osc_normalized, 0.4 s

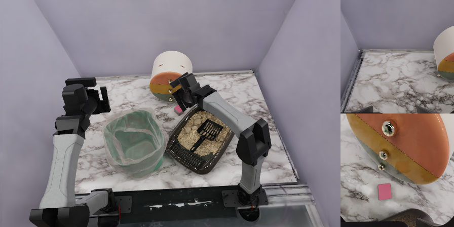R 431 -84 153, 62 16 -77, 49 -85 21, 63. L 352 308 293, 87 1 -49, 1 -100 0, 73. Camera -115 25 925, 54 -1 -84, -5 -100 -1

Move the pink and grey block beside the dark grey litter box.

[0.007, 0.085, -0.219, -0.021, 0.004, 0.096, -0.68, 0.000, 0.000, 0.000, 0.000, 0.000, 0.000, -0.98]
